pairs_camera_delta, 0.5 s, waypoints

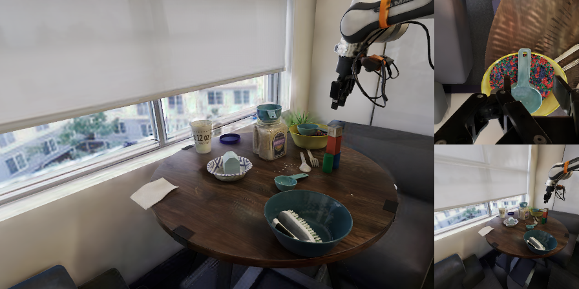R 439 -144 889, -2 87 48, -75 30 -59, 51. Camera 413, -7 -92 -38

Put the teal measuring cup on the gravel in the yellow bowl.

position x=+2 y=+3 z=-6 rotation rx=-1.2 ry=-0.2 rz=-0.5 grip=-1
